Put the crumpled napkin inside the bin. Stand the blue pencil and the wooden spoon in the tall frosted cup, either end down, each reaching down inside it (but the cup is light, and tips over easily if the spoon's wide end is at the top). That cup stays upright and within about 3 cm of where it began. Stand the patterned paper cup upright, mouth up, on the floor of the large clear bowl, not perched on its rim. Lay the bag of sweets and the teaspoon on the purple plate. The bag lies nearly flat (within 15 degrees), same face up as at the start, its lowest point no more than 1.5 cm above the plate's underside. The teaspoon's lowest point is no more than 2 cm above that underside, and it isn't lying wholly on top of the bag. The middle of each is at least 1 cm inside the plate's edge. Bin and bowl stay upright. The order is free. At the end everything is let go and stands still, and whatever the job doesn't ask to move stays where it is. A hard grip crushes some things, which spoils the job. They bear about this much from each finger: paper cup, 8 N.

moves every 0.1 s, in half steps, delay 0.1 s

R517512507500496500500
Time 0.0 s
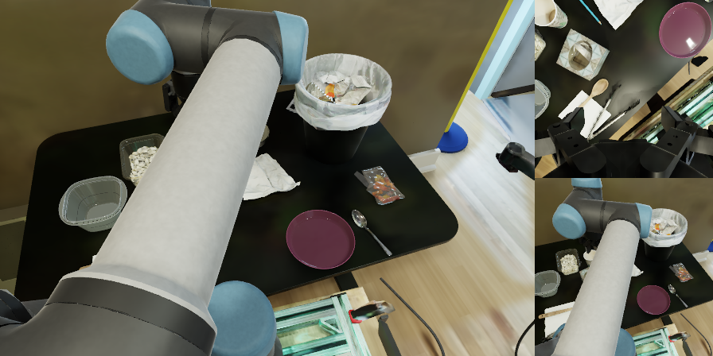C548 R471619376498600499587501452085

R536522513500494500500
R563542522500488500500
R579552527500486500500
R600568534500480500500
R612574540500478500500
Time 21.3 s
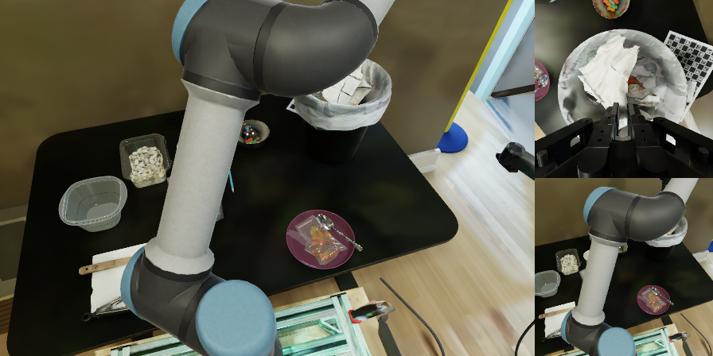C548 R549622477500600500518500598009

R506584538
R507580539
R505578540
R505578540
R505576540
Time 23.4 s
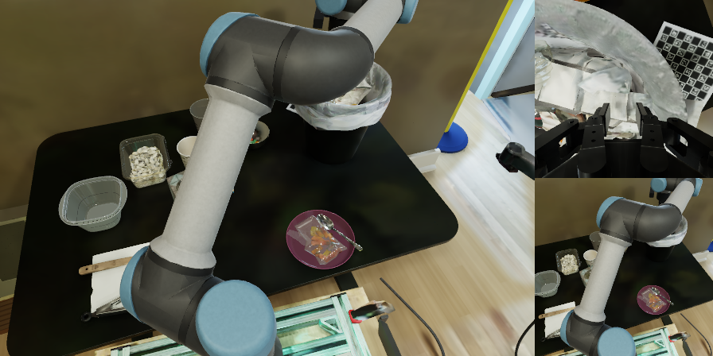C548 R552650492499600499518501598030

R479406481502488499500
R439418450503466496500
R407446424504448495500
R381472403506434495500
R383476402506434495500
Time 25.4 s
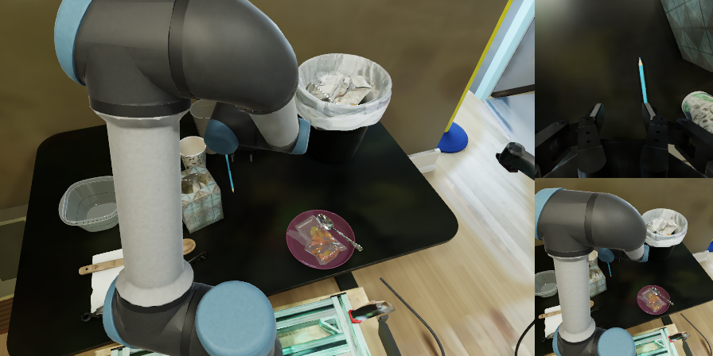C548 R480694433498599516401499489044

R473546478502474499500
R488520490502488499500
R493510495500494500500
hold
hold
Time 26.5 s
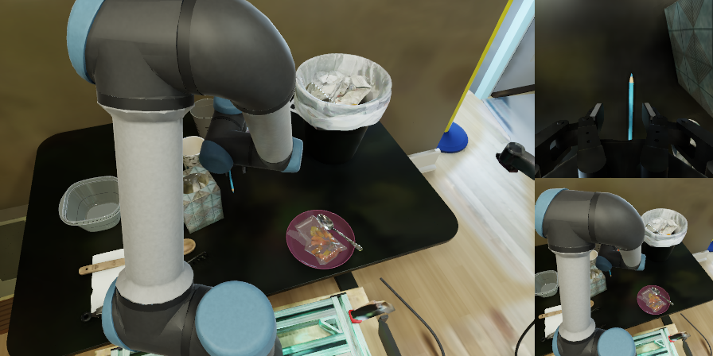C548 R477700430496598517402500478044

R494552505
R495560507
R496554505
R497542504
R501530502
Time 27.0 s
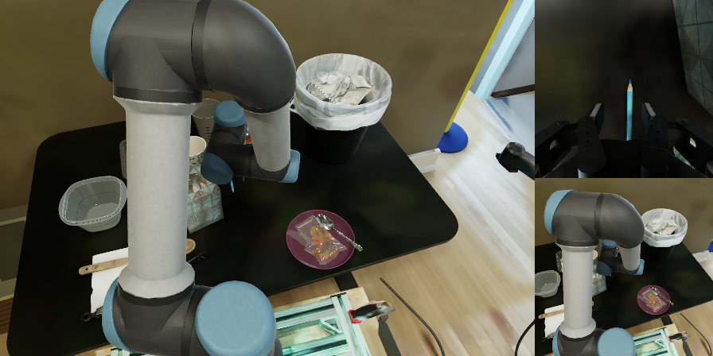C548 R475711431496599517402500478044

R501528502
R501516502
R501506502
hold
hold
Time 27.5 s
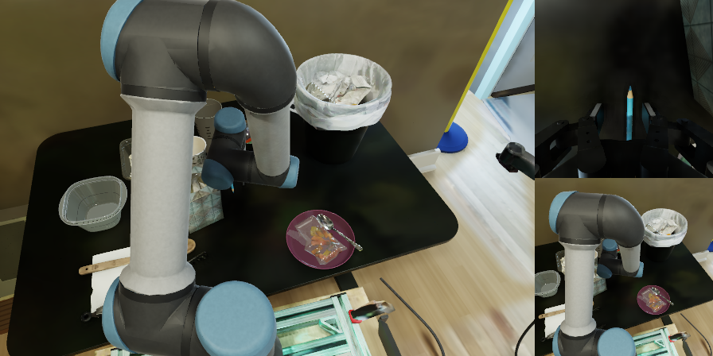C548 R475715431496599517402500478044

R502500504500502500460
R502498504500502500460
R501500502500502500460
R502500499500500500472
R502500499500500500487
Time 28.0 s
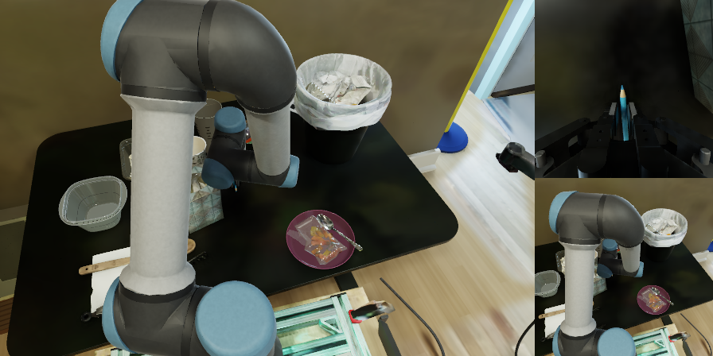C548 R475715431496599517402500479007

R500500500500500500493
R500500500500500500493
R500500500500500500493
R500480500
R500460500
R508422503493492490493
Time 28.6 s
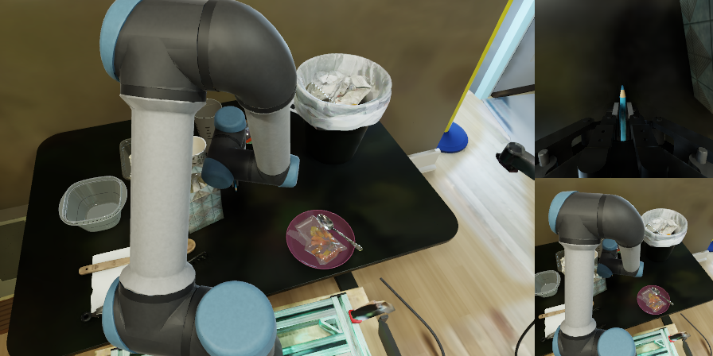C548 R475712431496599517402500479007

R515402503485486483493
R525372510477474472493
R529360512472470467493
R532350515468464463493
R534350514467466461493
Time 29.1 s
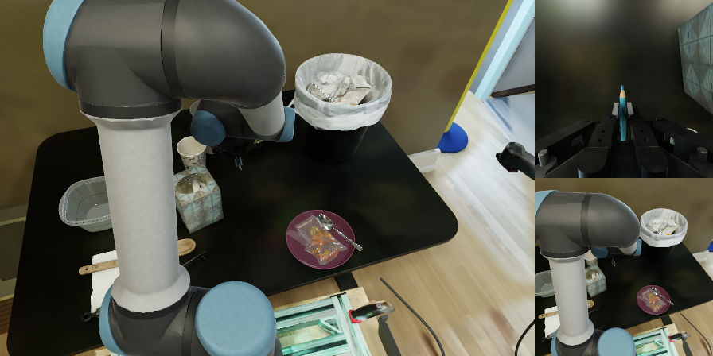C548 R481685433515599499409514460007

R533348517467464461493
R531348518467464461493
R521350528463462458493
R511354535459460456493
R489370553459458454493
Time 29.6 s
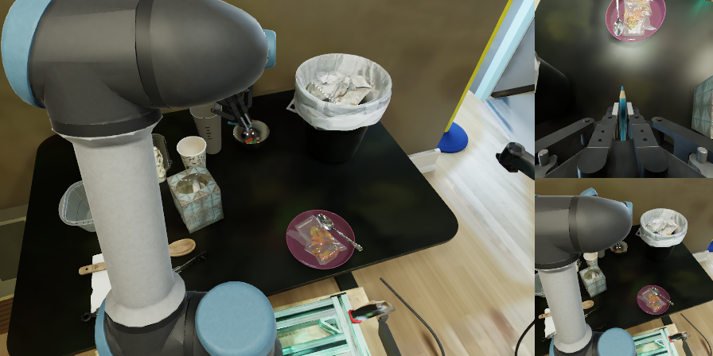C548 R487652437549585481432524431007

R474386565459456454493
R446414584458456452493
R431432593458456452493
R411462603459460456493
R405478604461462459493
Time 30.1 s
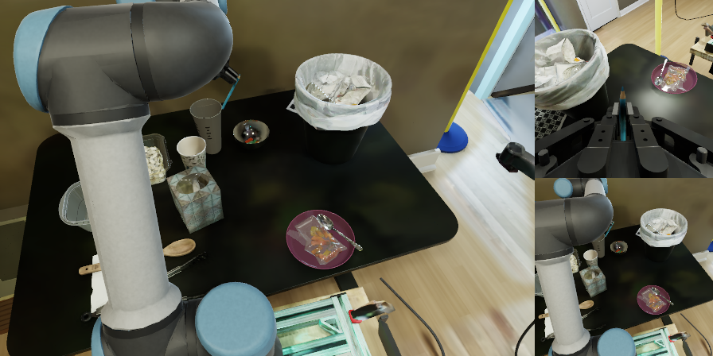C548 R476632455582553480468515407007

R410494593469470466493
R422498580474474471493
R446502557483482480493
R458502541486486487493
R480504519495494494493
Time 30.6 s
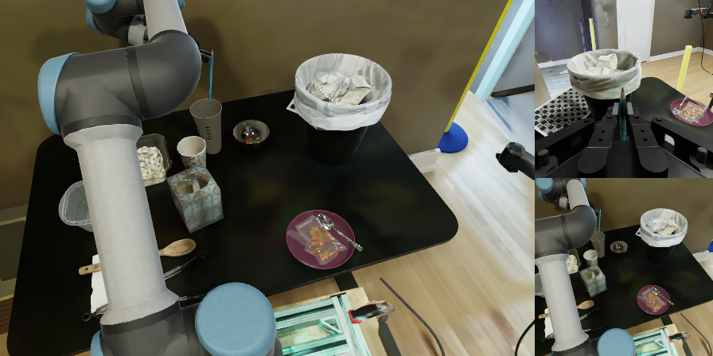C548 R460630472594531488488501401007

R490504507
R498504501
hold
hold
hold
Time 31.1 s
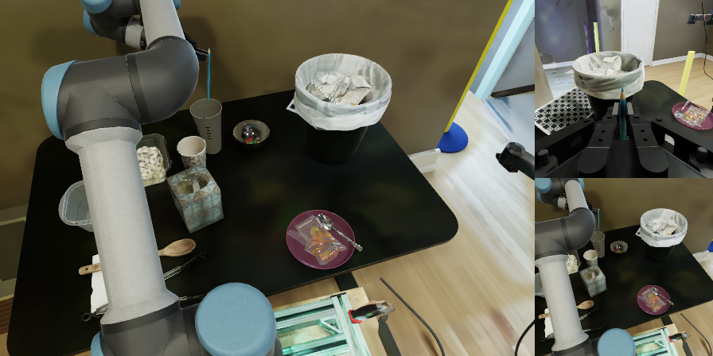C548 R459630473595530489489500401007

hold
R500524500
R500544500
R500580500
R500598500
R500616500
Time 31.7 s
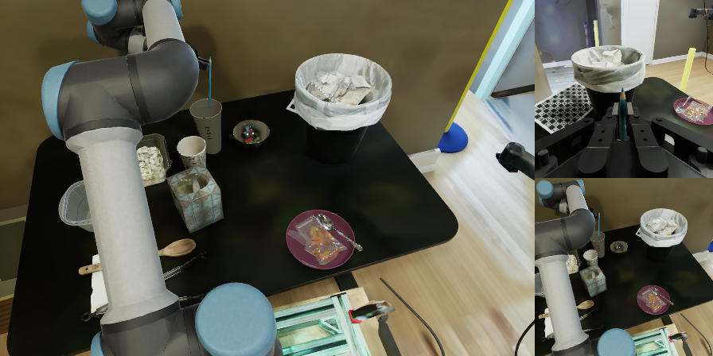C548 R459642473595530489489500401007

R500618500
R500614500
R500606500
R500580500
R501560497
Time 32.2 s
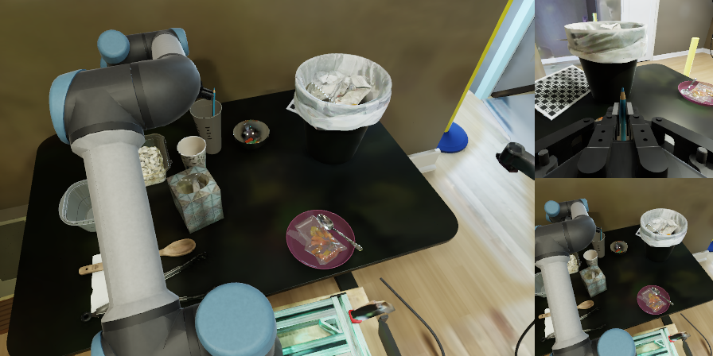C548 R459666473595530489489500401007

R501542497
R501538497
R500524500
R500512500
hold
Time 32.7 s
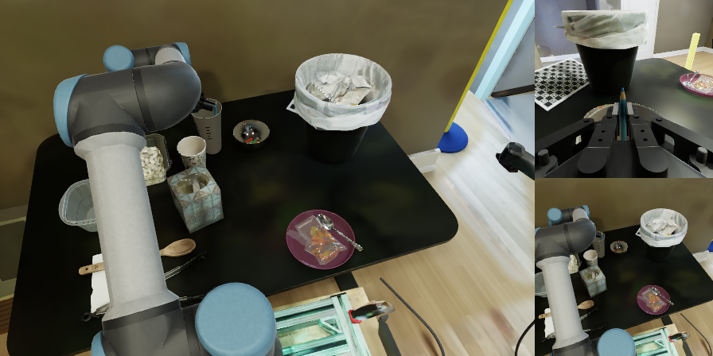C548 R459673473595530489489500401007

hold
hold
R500502500500500500515
R500502500500500500515
R500502500500500500515
R500500500500500500507
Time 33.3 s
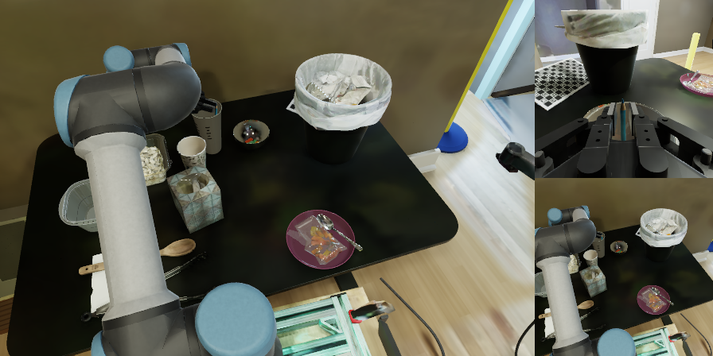C548 R459673473595530489489500401022

R485490501
R470478502
R442458500499500503500
R428446496500498504500
R413450466501494515540
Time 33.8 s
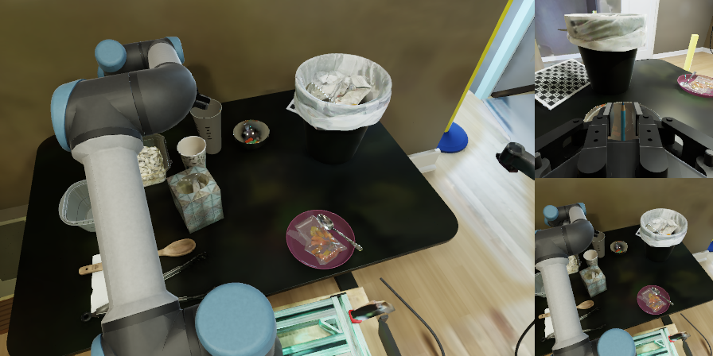C548 R450667473595531489489499401022

R411462435502490526540
R410506411501488533540
R413540412503488532540
R416574415502488530537
R421576419502488530524
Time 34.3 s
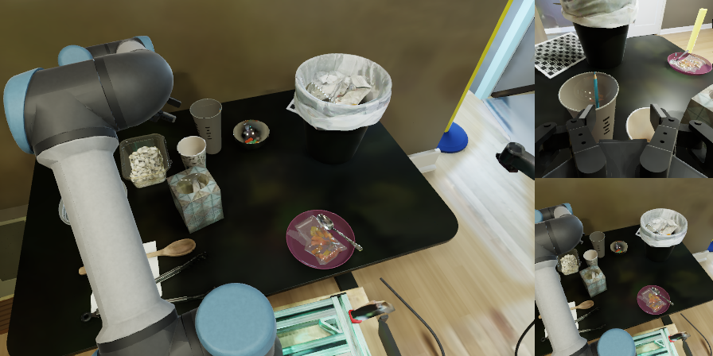C548 R431671456586551498498499400074

R442574435501490524511
R464570451501494520500
R490552476501498511500
R504536489
R507512501
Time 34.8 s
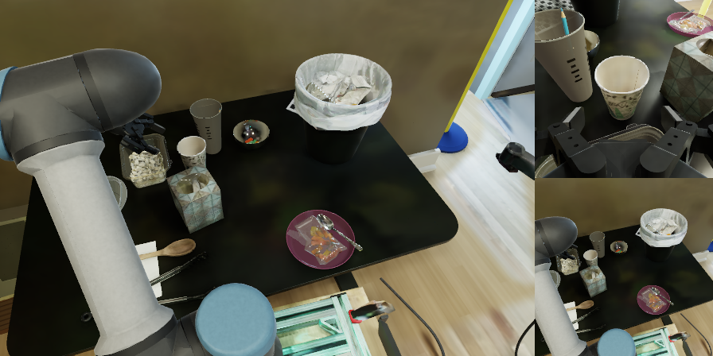C548 R423686446579562502502500400085

R504504500
hold
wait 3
R519510502500498500500
R532524502
R555542501500496500500
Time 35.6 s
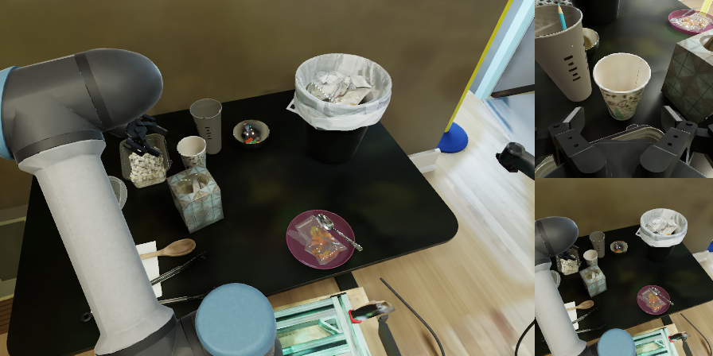C548 R426689446579561502503499400085

R564548503500494500500
R564546503
R555538503
R539526502
R535524502
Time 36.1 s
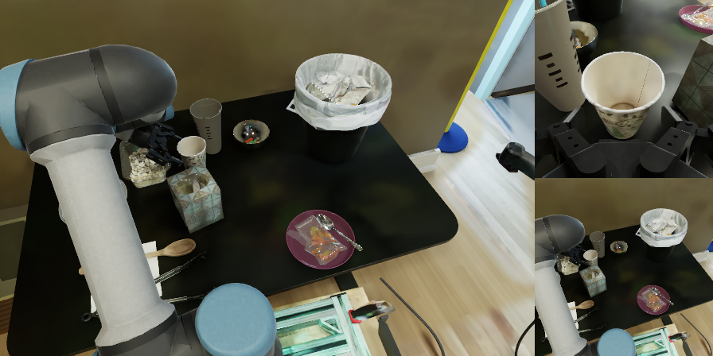C548 R439699446579562504506500400085

R528522502
R528522502
R518514500
R509508500
R502504499
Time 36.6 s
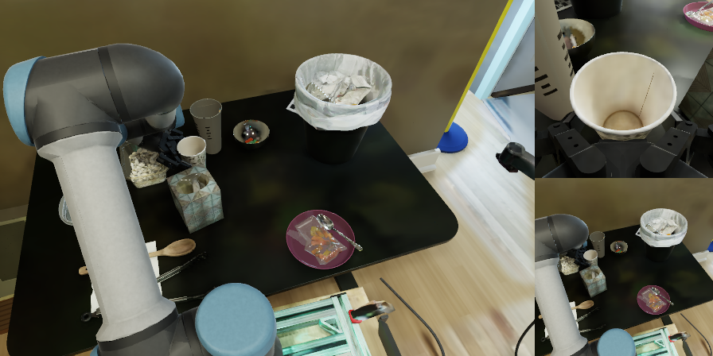C548 R443702447579562504506500400085

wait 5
R500500500500500500495
R500500500500500500495
R500500500500500500495
hold
R500490500
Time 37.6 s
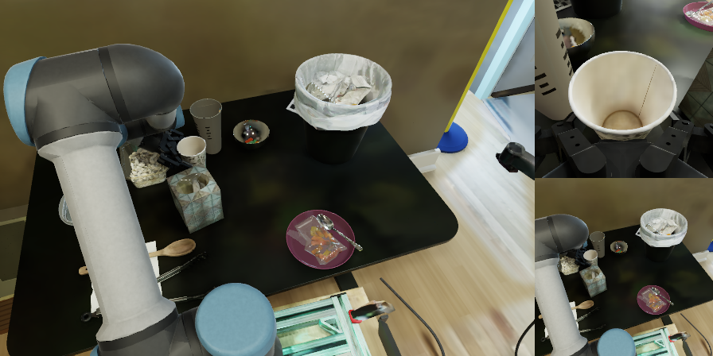C548 R443702446579562504506499400080

R500480500
R501468502
R501462502
R501446502
R498434501
R498436501
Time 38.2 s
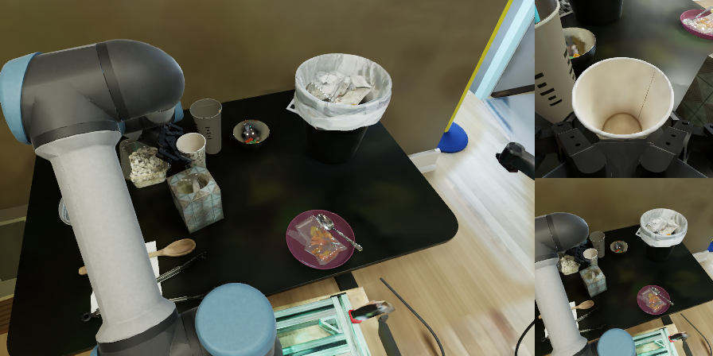C548 R443694446579561504506499400080

R499448503
R499470503
R499482503
R498490501
R498492501
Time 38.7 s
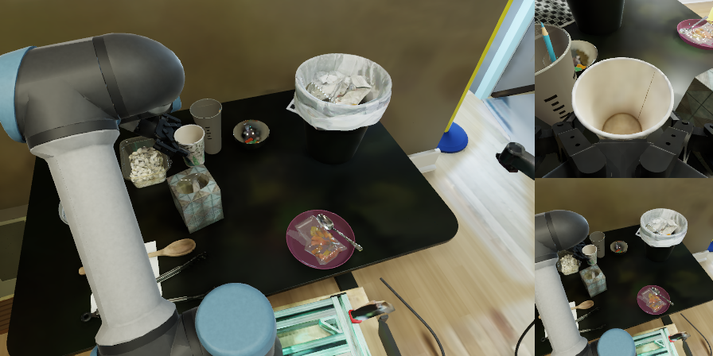C548 R444688446579561504506499400080

R498492501
R498494501
R498496501
hold
hold
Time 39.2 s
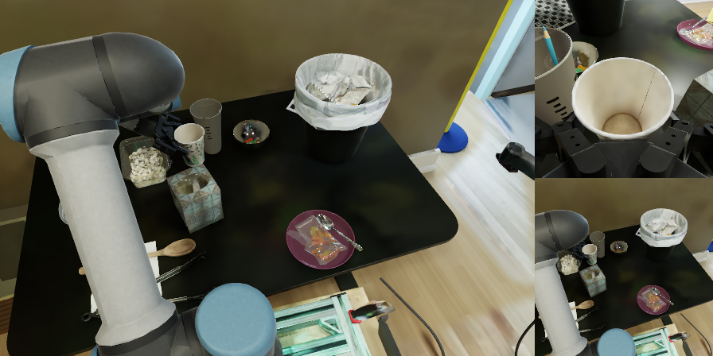C548 R443687447579561504506499400080

hold
R489490492
R479480486502498499500
R461466473502496499500
R453458465500494500500
R437454451500492500500
R427454445500492500500
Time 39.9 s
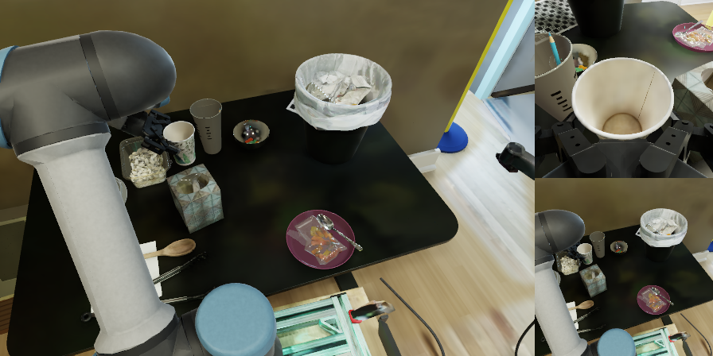C548 R435680441579561507509500400080

R416460435500492500500
R413464434498492501500
R409472432500492500500
R407476433500492500500
R407484431500494500500
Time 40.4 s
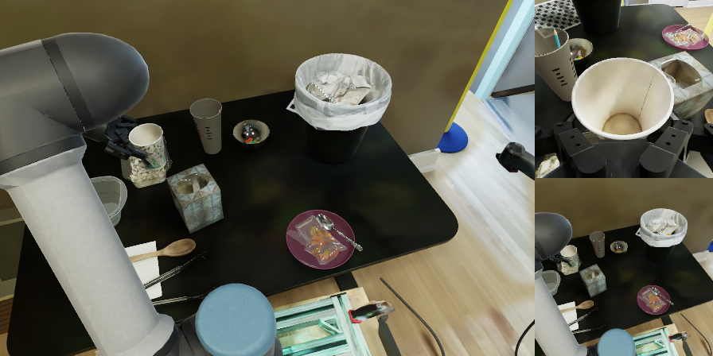C548 R415672426578561512516500401080

R407488431500492500500
R406492429500492500500
R407496428500492500500
R408500430500494500500
R409504432500494500500
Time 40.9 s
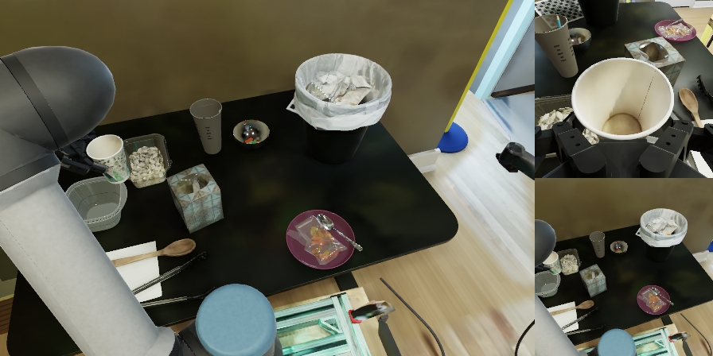C548 R394669410577561517522500402080

R424532442500494500500
R438558453500494500500
R469584473
R486590487
R501590497
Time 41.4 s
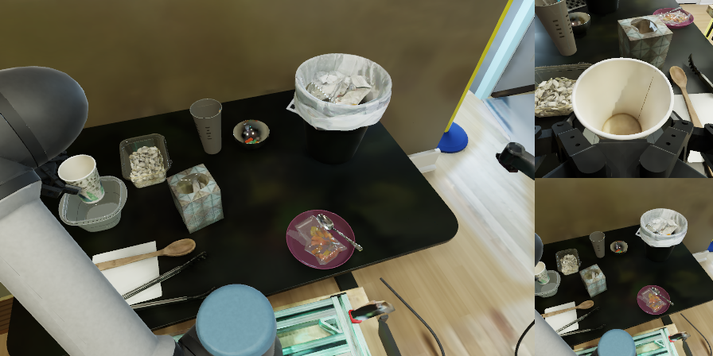C548 R382680401576562521525501403080

R501586497
R501572497
R503560496
R503546496
R503540496
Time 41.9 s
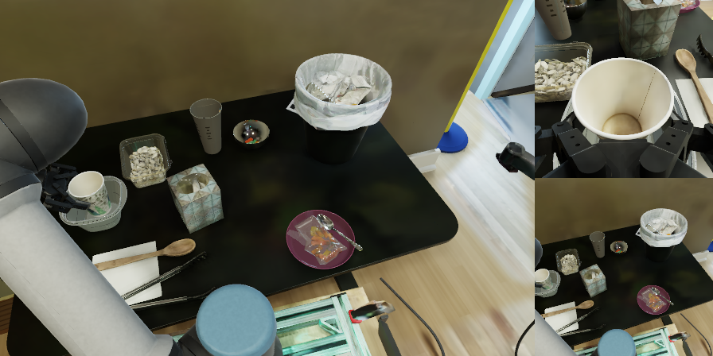C548 R382693402576562521525501403080

R503534496
R503534496
R504524495
R503518496
R503510496
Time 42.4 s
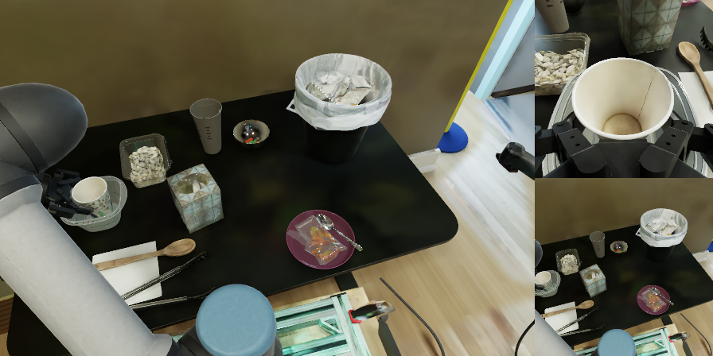C548 R382698401576562520525501403080

R503508496
R503508496
R503508496
R502504499
hold
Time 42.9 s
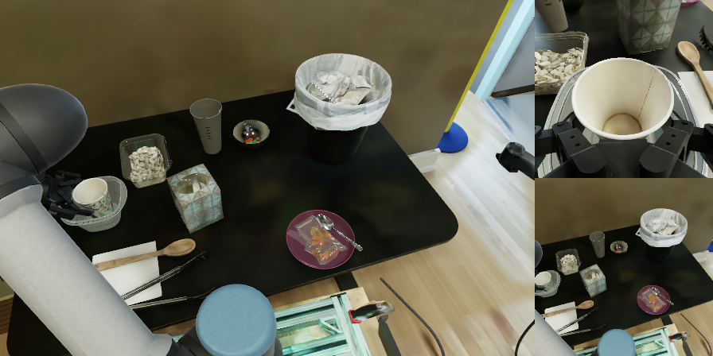C548 R382699401576561520525501403080

hold
R500502500497500499505
R500502500497500499505
R500502500500500500505
hold
R490490498
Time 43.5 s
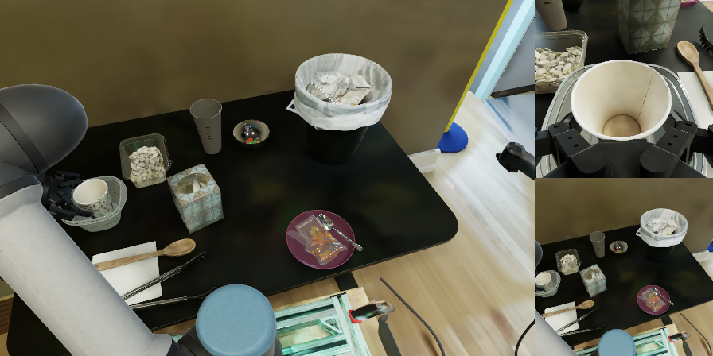C548 R382699401576561520525500403085

R477478494
R465470493
R462470492
R457466490
R453464486
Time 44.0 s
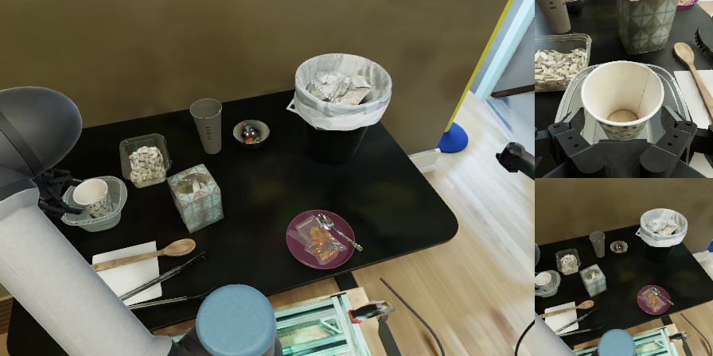C548 R376693400576561520525500403085

R474446466
R498434447
R544428424497500504500
R571434415497500508500
R595474405493500530460
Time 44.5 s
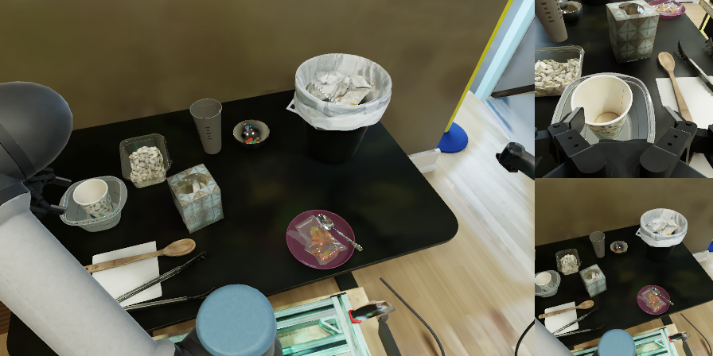C548 R379680387576563519525499403085

R594510403489498548460
R586550409483496567460
R574562420482496570473
R557564440483498565489
R547558451485498555500
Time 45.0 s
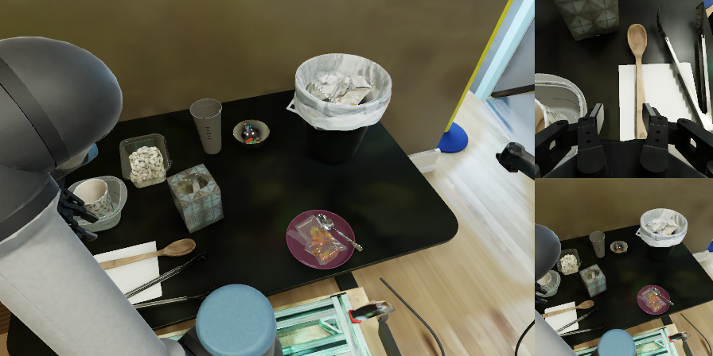C548 R398690367539591510527500404042

R531540468490498539500
R522528477494498528500
R509510491497500513500
R505504497
hold
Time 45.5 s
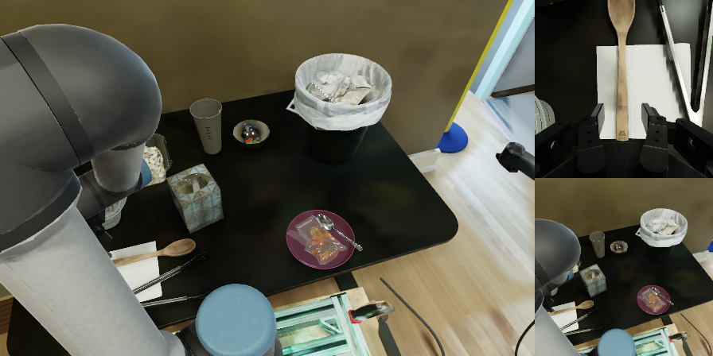C548 R402696362520598505528500404042

hold
hold
R504516503
R506534504
R511562504
R513576503
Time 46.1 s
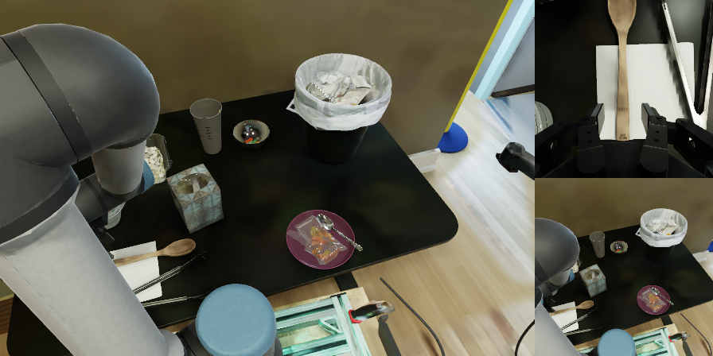C548 R403701363520598506527500404042

R510572502
R507558501
R504540500
R504534500
R502518499
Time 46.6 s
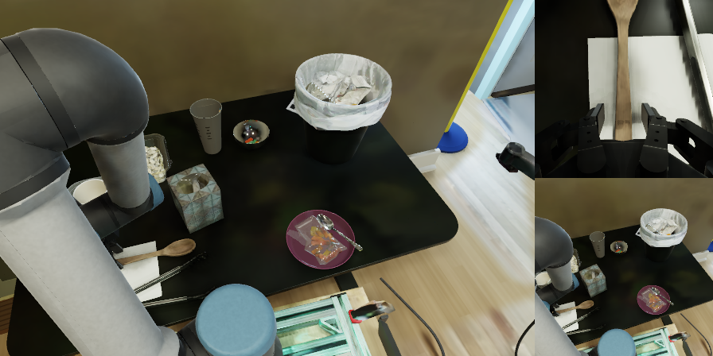C548 R404713363520598506527500404042

R502510499
R502502499500500500460
R500502500500500500460
R500502500500500500460
R500502500500500500473
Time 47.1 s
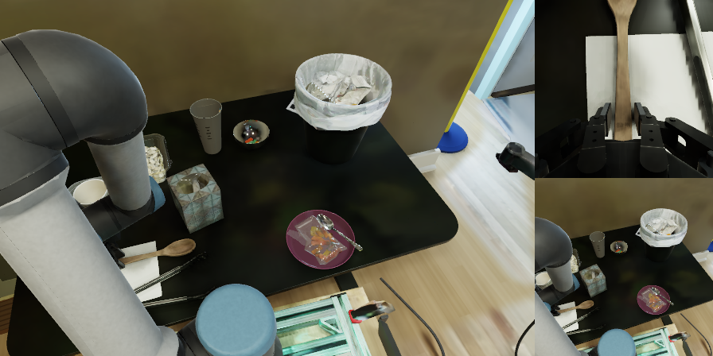C548 R404714364520598506527500404019

R502502499500500500481
R502500499500500500481
R502500499499500498481
hold
hold
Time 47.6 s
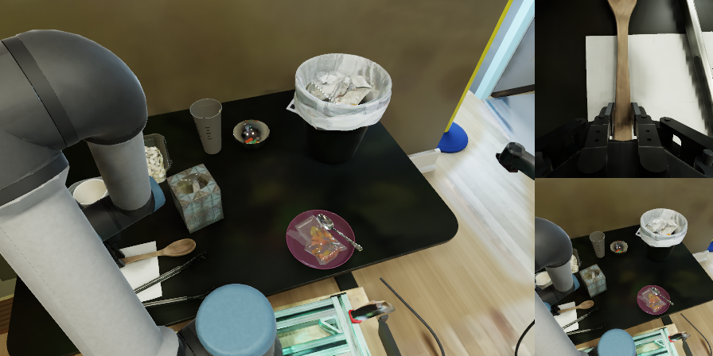C548 R405714363520598506527500404019

hold
hold
R500480500
R501458502501502502490
R505420515510514506490
R511396530519528511490
